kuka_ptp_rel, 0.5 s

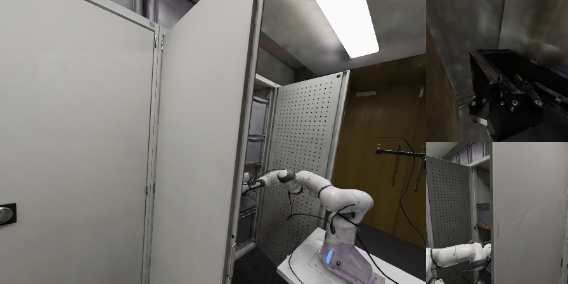R joints -25 85 41 -55 -44 182 -97, 929 -4 291, 82 21 -53, -52 -14 -84, 37. Camera -140 973 867, 80 -59 -9, -58 -81 9

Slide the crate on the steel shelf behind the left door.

PTP_REL {A1 -0.01, A2 0.03, A3 0.05, A4 0.05, A5 -0.23, A6 -0.05, A7 0.19}
